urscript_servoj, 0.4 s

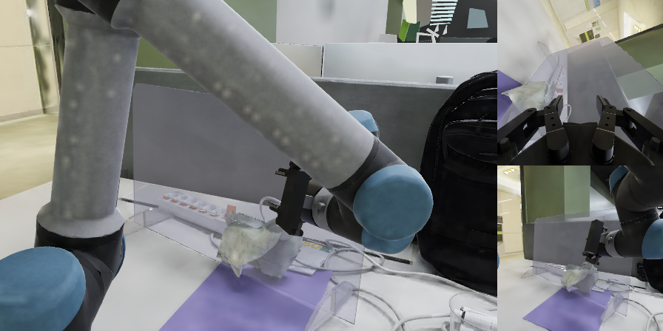R joints -243 -77 118 -59 -28 -234, 454 -123 250, 59 79 -15, 36 -9 93, 53. Camera -283 -409 555, 86 41 -31, 43 -90 0
servoj([-4.2494, -1.3512, 2.0555, -1.0261, -0.4897, -4.0792])
rq_move(97)

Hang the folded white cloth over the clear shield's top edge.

servoj([-4.2558, -1.2822, 2.0873, -1.1191, -0.4960, -4.0847])
